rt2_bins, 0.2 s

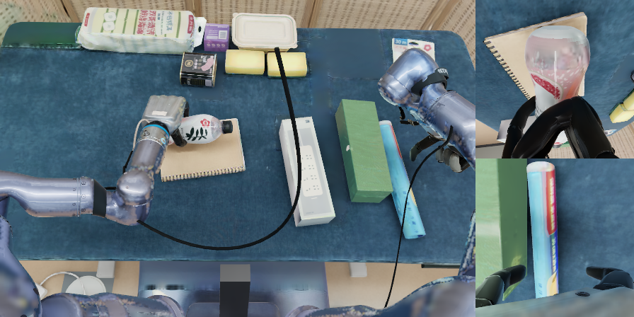R 381 -431 103, 9 25 -96, 8 -97 -24, 69, tips -11 86 129, -20 144 144, -26 78 89, -36 77 70, -51 83 60. L 441 128 85, 7 -52 -85, 100 -1 9, 53, tips 23 86 122, 42 131 141, 37 73 85, 46 78 65, 62 74 56. Camera 3 5 850, 44 -1 -90, 3 -100 2

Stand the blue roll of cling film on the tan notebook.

0 128 129 128 131 130 129 82 128 128 128 128 128 128 128 128 128 128 128 128 128 128 128 129 139 136 105 121 138 180 128 128 128 128 128 128 128 128 128 128 128 128 128 128 128
